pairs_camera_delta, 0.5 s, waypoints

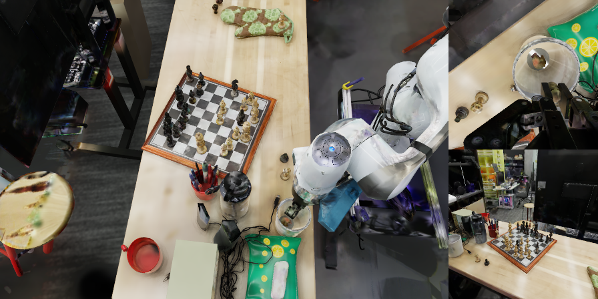R 200 155 948, 0 46 89, -64 68 -35, 14. Camera 1101, -1 -46 -89

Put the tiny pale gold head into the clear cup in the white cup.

position x=+0 y=+4 z=+2 rotation rx=+0.0 ry=+0.1 rz=-0.2 grip=-14
